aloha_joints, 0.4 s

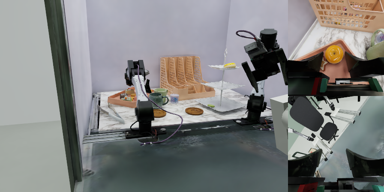R joints 140 61 62 -21 -5 26, -282 -91 297, -76 56 -34, 65 61 -45, 88. L joints -2 149 123 -19 61 43, 597 157 45, 31 -88 -35, -94 -33 -2, 79. Camera -875 492 478, 93 -19 -30, -20 -98 0
[-0.034, 2.603, 2.153, -0.336, 1.070, 0.749, 0.90, 2.445, 1.069, 1.081, -0.360, -0.084, 0.462, 1.00]

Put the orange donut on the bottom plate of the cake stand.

[-0.034, 2.603, 2.151, -0.332, 1.070, 0.743, 0.86, 2.445, 1.069, 1.081, -0.360, -0.084, 0.462, 1.00]
